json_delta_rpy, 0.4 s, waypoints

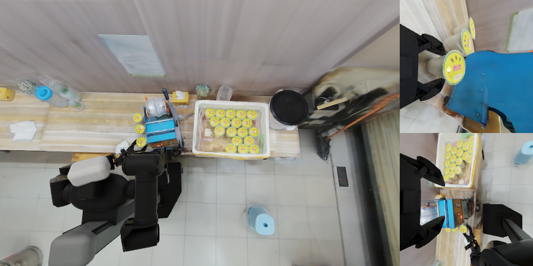R 205 -353 550, 28 0 -96, -1 100 0, 92. L 349 -29 48, 67 -67 -31, -71 -71 0, 68. Camera 90 -529 1456, 22 0 -98, -5 -100 -1

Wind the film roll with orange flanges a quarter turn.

{"right": {"position": {"x": 0.1, "y": 0.2, "z": 0.1}, "rotation": {"roll": -0.1, "pitch": 0.1, "yaw": 0.0}}, "left": {"position": {"x": -1.8, "y": -1.4, "z": 4.3}, "rotation": {"roll": -0.4, "pitch": 0.0, "yaw": 0.0}, "grip": 1.00}}
